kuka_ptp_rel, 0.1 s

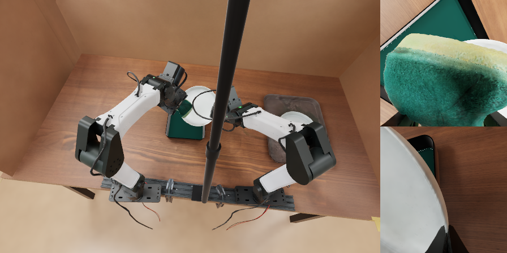R joints 29 84 50 -19 7 40, 337 -81 131, 59 19 -79, -12 -94 -32, 2. L joints -26 85 71 -49 -2 -77, 329 94 199, 43 -19 -88, 68 -58 46, 48. Camera -185 49 870, 52 -1 -86, 2 -100 2

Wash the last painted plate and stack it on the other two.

R: PTP_REL {A1 -2.99, A2 -1.21, A3 -0.75, A4 -1.29, A5 -2.11, A6 -1.29}
R: GRIP(0.0)
L: GRIP(44.2)
